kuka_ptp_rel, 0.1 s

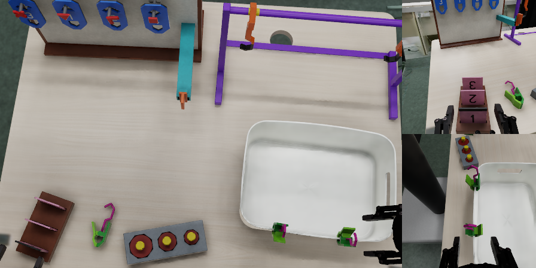R joints 77 94 -120 -108 29 -16 49, 214 -265 153, -3 69 -73, 100 0 -4, 49. L joints 41 60 54 -85 -5 -64 56, 140 328 81, 95 -22 -22, -23 -97 -1, 64. Camera 124 9 975, 28 2 -96, 7 -100 0

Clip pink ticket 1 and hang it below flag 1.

R: GRIP(49.6)
L: PTP_REL {A1 0.50, A2 -0.19, A3 -0.54, A4 0.35, A5 -1.17, A6 -0.16, A7 -1.79}
L: GRIP(64.4)
